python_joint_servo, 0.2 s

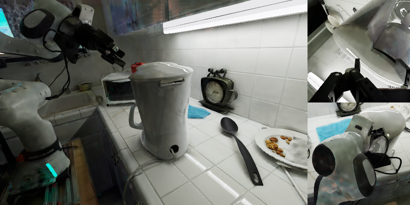R joints -24 -69 5 -167 -32 145 2, 343 -177 355, 54 -60 -59, 23 78 -58, 60. Camera 159 -707 403, 45 81 -37, 85 -52 -10
arm.servo_j([-0.418, -1.200, 0.088, -2.912, -0.560, 2.522, 0.040])
arm.gripper.move(0.060)

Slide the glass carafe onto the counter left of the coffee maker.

arm.servo_j([-0.418, -1.231, 0.082, -2.938, -0.546, 2.511, 0.032])
